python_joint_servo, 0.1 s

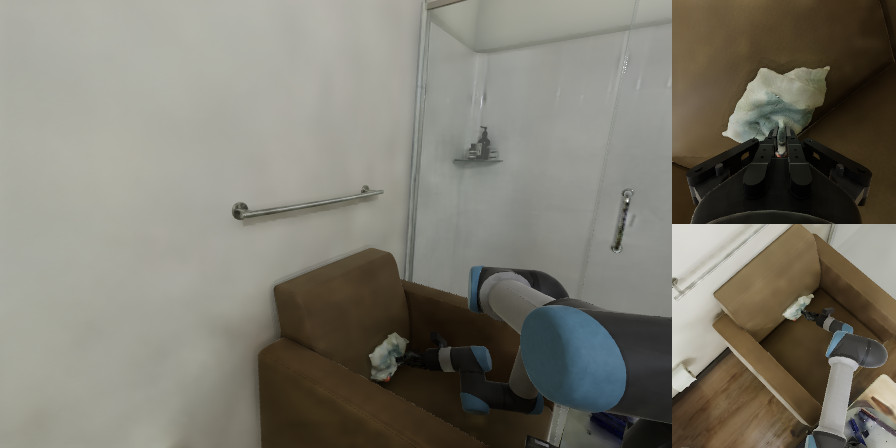R joints -242 13 62 -203 -29 1, 623 -418 -310, 91 15 -38, -18 -69 -70, 9. Camera 150 542 448, 62 -75 -23, -77 -64 2
arm.servo_j([-4.216, 0.231, 1.087, -3.551, -0.505, 0.021])
arm.gripper.move(0.009)

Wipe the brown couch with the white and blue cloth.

arm.servo_j([-4.193, 0.227, 1.135, -3.627, -0.517, 0.055])
arm.gripper.move(0.000)
